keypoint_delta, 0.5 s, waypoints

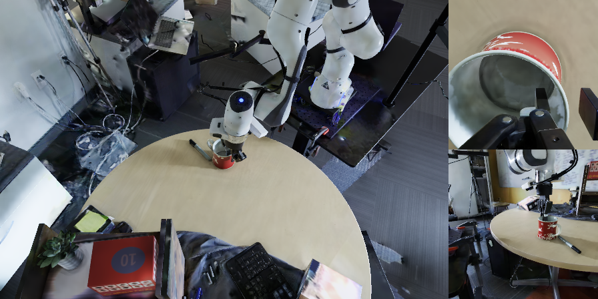R 42 968 661, -5 99 11, 59 12 -80, 30. Camera 1048, 1 81 58, 100 -2 0

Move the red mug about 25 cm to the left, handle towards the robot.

R500503497499499497493499504
